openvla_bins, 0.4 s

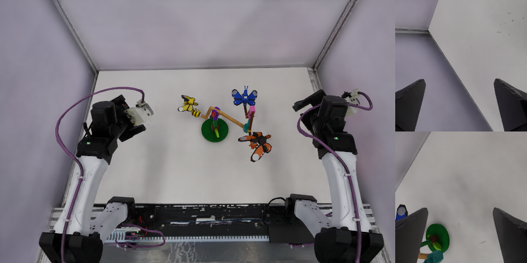R 380 -67 841, 26 -46 85, 64 74 20, 86. L -276 -57 858, 8 -47 88, 49 79 37, 87. Camera 968, -3 -48 -88

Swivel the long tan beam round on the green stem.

done
